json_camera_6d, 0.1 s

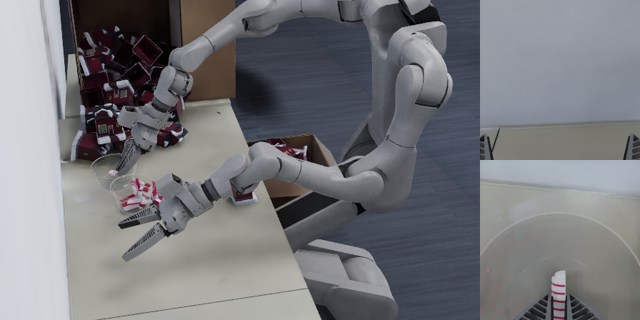R -367 34 2280, -53 80 29, -36 -52 78, 10. L -287 200 1850, -86 50 10, -20 -52 83, 119. Base. Camera 1333, 0 -83 -56
{"right": {"position": [-0.367, 0.034, 2.280], "rotation": [-0.772, -0.305, -0.557, -0.356, -0.518, 0.778], "gripper": 0.010}, "left": {"position": [-0.287, 0.200, 1.850], "rotation": [-0.471, -0.693, -0.546, -0.204, -0.517, 0.832], "gripper": 0.119}, "base": [0.000, 0.000, 0.000]}

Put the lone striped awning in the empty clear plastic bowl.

{"right": {"position": [-0.367, 0.037, 2.281], "rotation": [-0.773, -0.304, -0.557, -0.356, -0.519, 0.777], "gripper": 0.005}, "left": {"position": [-0.287, 0.200, 1.850], "rotation": [-0.470, -0.693, -0.546, -0.204, -0.517, 0.832], "gripper": 0.119}, "base": [0.000, 0.000, 0.000]}
